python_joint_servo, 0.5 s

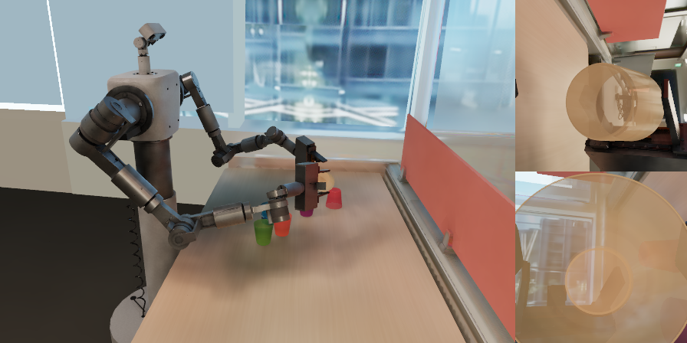R joints 135 -89 -101 -58 75 51 16, 684 -36 240, 57 81 -16, 2 -21 -98, 77. L joints -112 -87 118 -93 -55 39 -44, 679 83 242, 56 -82 -16, -2 -20 98, 88. Camera 568 -1498 808, -9 93 -34, 100 10 0
right.servo_j([2.353, -1.553, -1.754, -1.021, 1.315, 0.893, 0.286])
right.gripper.move(0.077)
left.servo_j([-1.956, -1.526, 2.052, -1.627, -0.959, 0.686, -0.762])
left.gripper.move(0.088)

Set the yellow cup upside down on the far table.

right.servo_j([2.316, -1.623, -1.673, -0.900, 1.525, 0.849, 0.103])
right.gripper.move(0.060)
left.servo_j([-1.910, -1.569, 2.007, -1.573, -1.220, 0.585, -0.585])
